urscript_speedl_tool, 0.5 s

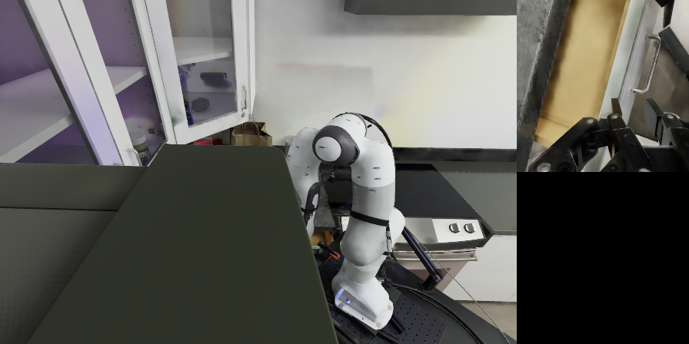R 121 978 737, 31 87 39, 23 33 -92, 31. Camera 989, 0 59 81, 100 0 0

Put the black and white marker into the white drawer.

speedl(in_tool([-0.024, -0.139, -0.045, -0.17, -0.09, 0.22]), a=5)
rq_move(126)
